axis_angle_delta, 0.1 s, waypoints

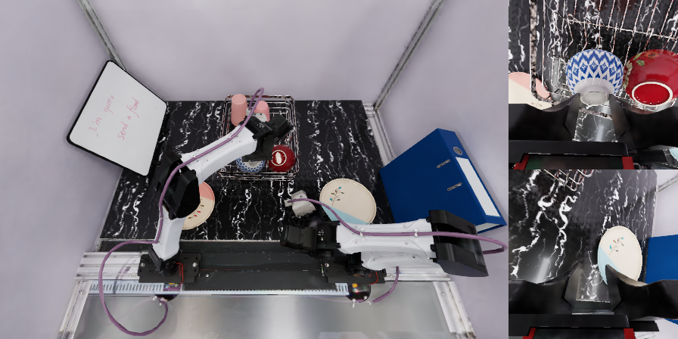R 159 -182 84, 86 -8 -51, 24 -82 52, 46. L 350 26 145, 54 19 -82, 17 -98 -11, 50. Camera -121 11 854, 51 1 -86, 0 -100 -1

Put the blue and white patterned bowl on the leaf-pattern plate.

right position: 4.0 -2.0 5.0; rotation: -0.98 -0.10 0.19 11.5
left position: 0.0 1.0 5.0; rotation: -0.84 -0.52 0.18 0.6; gripper: 0.9
